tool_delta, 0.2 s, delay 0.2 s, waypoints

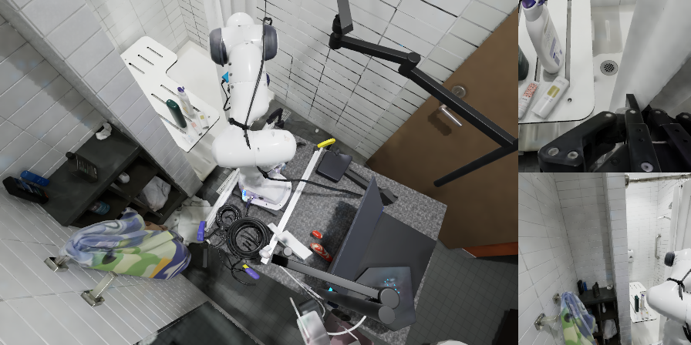R -155 1283 952, -52 72 46, 66 0 75, 6. Camera 1267, 0 94 33, 100 0 0

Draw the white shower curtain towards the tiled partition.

R502498500500498500495
